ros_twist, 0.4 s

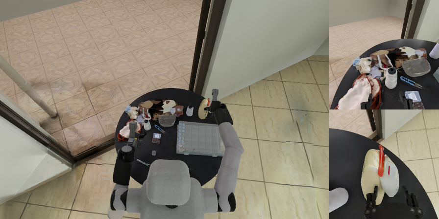R 685 -320 68, 43 -10 -90, -22 -98 0, 62. L 474 214 128, 82 -12 -55, -14 -99 1, 70. Camera -106 22 1327, 53 1 -85, 1 -100 -1

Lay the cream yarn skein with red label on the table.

right_twist: {linear: {x: 0.003, y: -0.001, z: -0.015}, angular: {x: 0.01, y: 0.00, z: -0.01}}
right_gripper: {position: 0.008}
left_twist: {linear: {x: 0.000, y: 0.000, z: 0.000}, angular: {x: 0.00, y: 0.00, z: 0.00}}
left_gripper: {position: 0.070}
